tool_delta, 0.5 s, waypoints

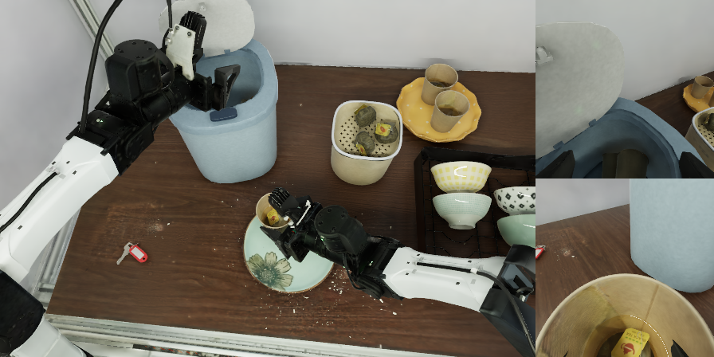R -35 762 309, -74 39 54, 59 0 81, 65. L -127 540 512, 52 30 80, 84 0 -55, 80. Camera 862, -6 89 46, 100 7 0

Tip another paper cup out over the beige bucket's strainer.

R586601441489508504497 L500500500500500500501
